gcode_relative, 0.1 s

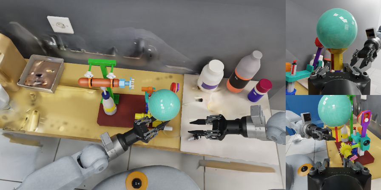R 313 -244 194, 35 80 -48, 87 -47 -16, 36. L 369 -156 205, 28 -96 8, -95 -26 15, 32. Camera 84 -4 991, 45 -10 -89, -23 -97 0

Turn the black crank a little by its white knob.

T1 G91 G1 X6.2 Y0.4 Z-12.6 A1.3 B-0.8 C1.4 S33.6
T2 G91 G1 X9.2 Y4.4 Z1.9 A0.2 B-0.4 C2.5 S0.0
